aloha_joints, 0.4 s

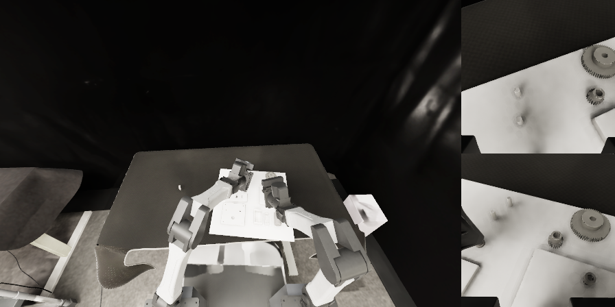R joints 13 97 47 15 1 0, 418 -155 40, 79 18 -58, 22 -98 1, 13. L joints -31 128 97 -11 0 0, 499 -43 47, 65 -38 -66, -51 -86 0, 35. Camera -58 20 865, 70 0 -72, -2 -100 -2
[-0.533, 2.235, 1.701, -0.185, -0.002, 0.000, 0.48, 0.229, 1.699, 0.821, 0.255, 0.009, -0.001, 0.17]

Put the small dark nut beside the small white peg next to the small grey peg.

[-0.535, 2.262, 1.700, -0.174, -0.014, -0.009, 0.49, 0.229, 1.699, 0.824, 0.250, 0.009, -0.001, 0.00]
